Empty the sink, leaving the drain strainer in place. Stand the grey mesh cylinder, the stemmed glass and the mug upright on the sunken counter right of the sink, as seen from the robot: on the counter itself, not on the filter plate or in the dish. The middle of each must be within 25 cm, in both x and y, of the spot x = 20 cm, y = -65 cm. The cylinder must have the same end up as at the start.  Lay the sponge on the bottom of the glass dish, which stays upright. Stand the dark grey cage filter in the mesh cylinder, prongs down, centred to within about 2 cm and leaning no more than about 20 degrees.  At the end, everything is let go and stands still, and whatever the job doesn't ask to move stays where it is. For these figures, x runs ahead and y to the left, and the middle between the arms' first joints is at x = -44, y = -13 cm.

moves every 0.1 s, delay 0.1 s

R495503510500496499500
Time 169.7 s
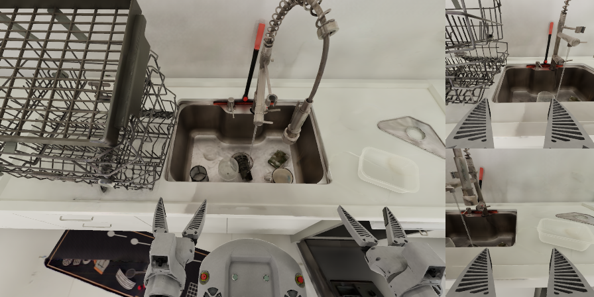C560 R598653291502540592600501497119e577600134 L469650296503538593600501497119e463595133

R489507520499493498500
R480513538498487496493
R474516552497482494493
R472513562496480493488
R471511565495479493491
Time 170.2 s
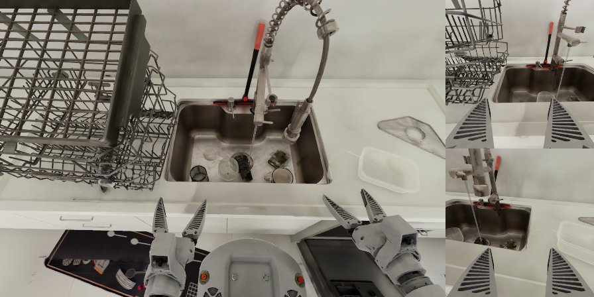C560 R588662309483547587597495522106e591622153 L469650296503538593600501497119e463595133

R473511564494479492488
R476512561492479491492
R479516553490480490488
R485518548489481490492
R490521541487483490488
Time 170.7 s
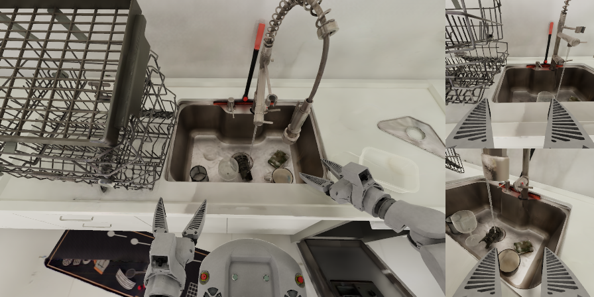C560 R573674334461565565581491558085e617638202 L469650296503538593600501497119e463595133

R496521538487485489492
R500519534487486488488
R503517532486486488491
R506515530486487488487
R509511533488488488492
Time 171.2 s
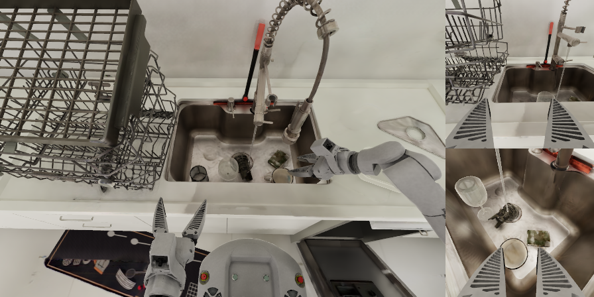C560 R569692343461588528559500581061e625626242 L469650296503538593600501497119e463595133

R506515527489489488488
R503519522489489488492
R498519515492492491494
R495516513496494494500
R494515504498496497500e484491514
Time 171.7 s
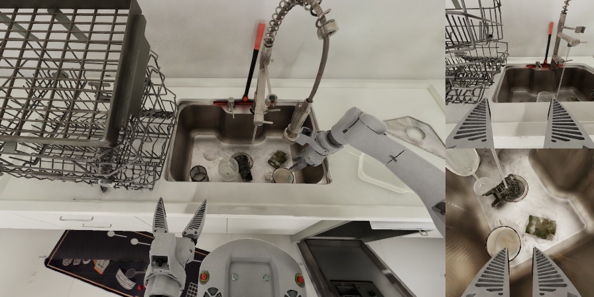C560 R571704348475597506546506588047e615614265 L469650296503538593600501497119e463595133

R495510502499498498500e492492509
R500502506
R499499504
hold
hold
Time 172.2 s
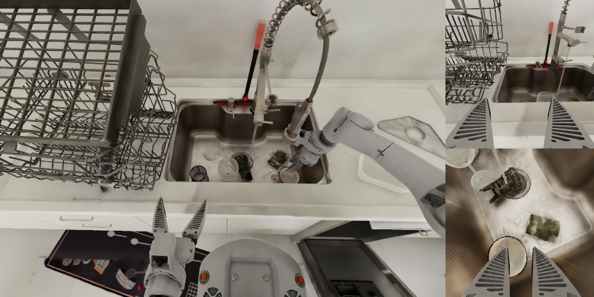C560 R570708349478597504544507589047e611611269 L469650296503538593600501497119e463595133

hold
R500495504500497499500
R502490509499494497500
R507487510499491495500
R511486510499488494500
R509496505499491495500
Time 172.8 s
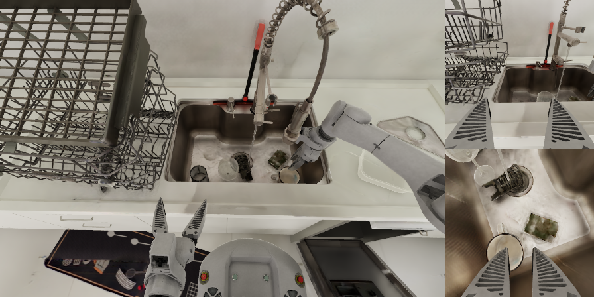C560 R572706351482598500536507593047e608608272 L469650296503538593600501497119e463595133

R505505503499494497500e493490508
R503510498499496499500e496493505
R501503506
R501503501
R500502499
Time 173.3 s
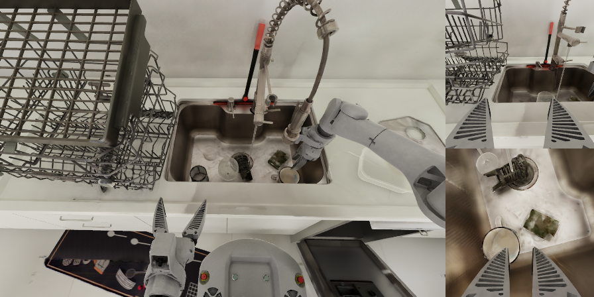C560 R574708352486599497528507596047e606605275 L469650296503538593600501497119e463595133

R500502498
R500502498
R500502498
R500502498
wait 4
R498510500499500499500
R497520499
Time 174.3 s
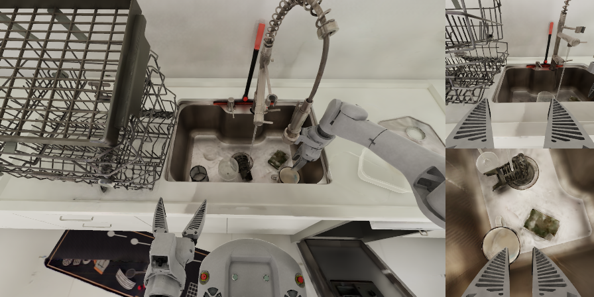C560 R575709351486599497528507596047e604606274 L469650296503538593600501497119e463595133

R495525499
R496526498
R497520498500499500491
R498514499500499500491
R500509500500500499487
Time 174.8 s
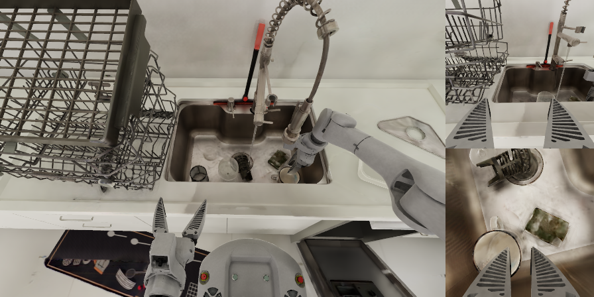C560 R573720351486599496528508596037e595609274 L469650296503538593600501497119e463595133

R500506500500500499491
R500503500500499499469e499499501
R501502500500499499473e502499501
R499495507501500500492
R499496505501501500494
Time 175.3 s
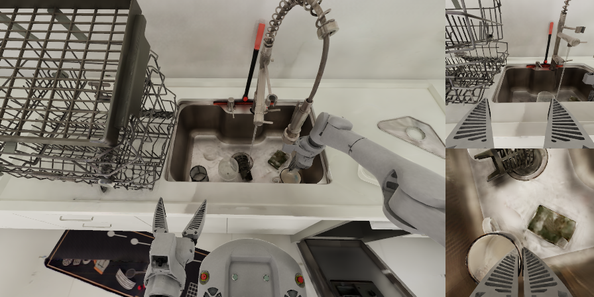C560 R573723350487599496527508596007e591609274 L469650296503538593600501497119e463595133

R499497502501500500494e506501500
R501497502501500500494
R503501497
hold
R498498501
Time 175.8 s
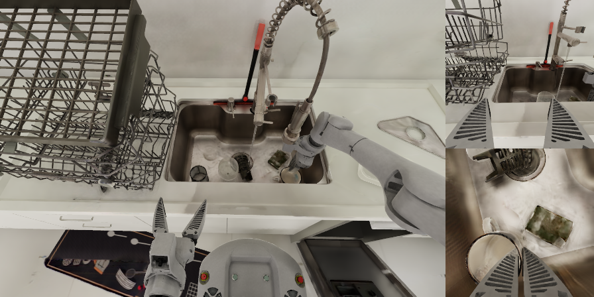C560 R573722350487599496527507596007e592609274 L469650296503538593600501497119e463595133

R499498502
R501499501e497499500
hold
R500502498e498499501
Re497497502
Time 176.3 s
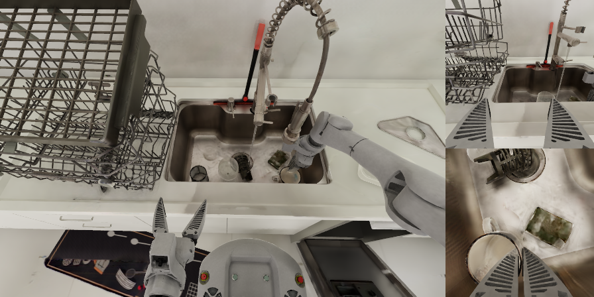C560 R573722349487599496528508596007e592609274 L469650296503538593600501497119e463595133

R499497505
R499499502
hold
hold
hold
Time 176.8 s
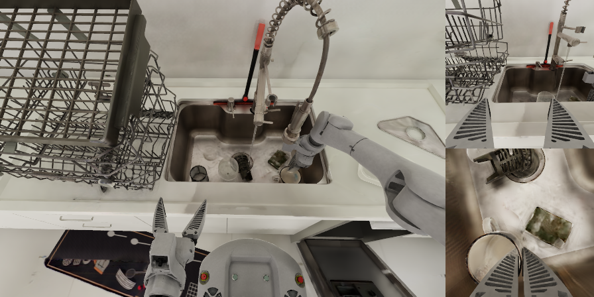C560 R573722351487599497527507596007e594608274 L469650296503538593600501497119e463595133

R500488500e513496502
R500476500e525491504
R504458509499505500494
R506443519498509500494
R508435526499513501494
R509433528500516502494
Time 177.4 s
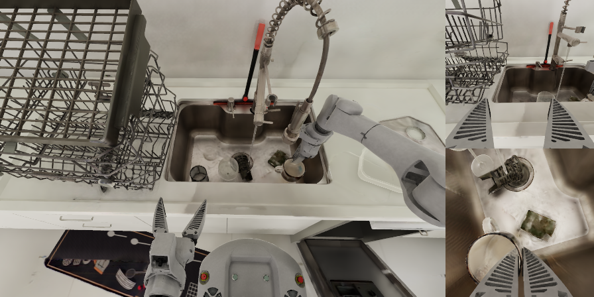C560 R574701356487599496537508593007e599600278 L469650296503538593600501497119e463595133

R512433525501517502494
R512432521501518503494e512463512
R515431517501519503494e516461510
R522429517502520502494
R534440512501521502494
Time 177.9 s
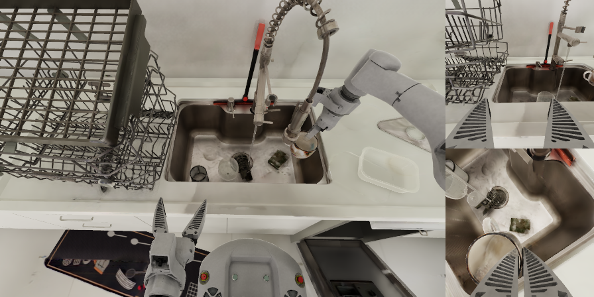C560 R582668366483598503564509577007e604584283 L469650296503538593600501497119e463595133

R545450509501523502494
R557465506501524502494
R563475504501524502494
R565485502501525503494e525486494
R561490501502525504494e525489493
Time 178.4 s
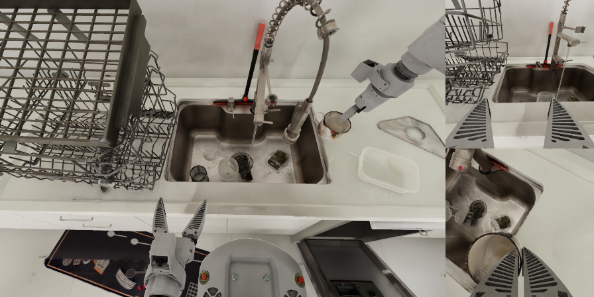C560 R607653369483598511587510549007e612576283 L469650296503538593600501497119e463595133

R549498501502519503494
R530510498501513503494
R513516496500507502494
R507515496499503501494
R500509497
